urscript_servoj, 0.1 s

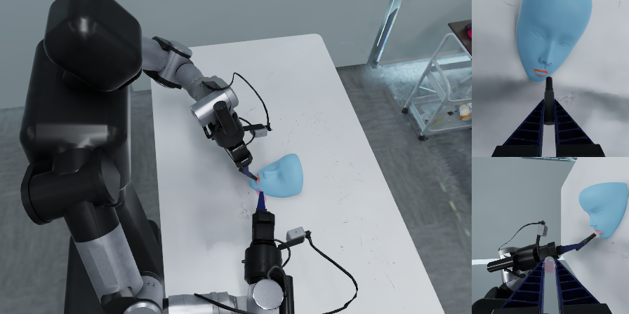R joints -20 -42 4 -75 -129 80 -98, 380 -145 219, 26 96 -7, 2 -8 -100, 17. L joints -47 30 -47 -111 36 89 2, 369 12 96, 33 -20 -92, 27 -92 30, 16. Camera 230 -629 1144, 9 55 -83, 99 -16 0
servoj([-0.3442, -0.7284, 0.0733, -1.3031, -2.2441, 1.3892, -1.7050]) # right
rq_move(213) # right
servoj([-0.8123, 0.5216, -0.8273, -1.9354, 0.6361, 1.5539, 0.0406]) # left
rq_move(215) # left

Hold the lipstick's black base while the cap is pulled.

rq_move(255) # right
servoj([-0.7449, 0.6062, -0.7998, -2.0381, 0.6595, 1.4260, 0.1338]) # left
rq_move(255) # left
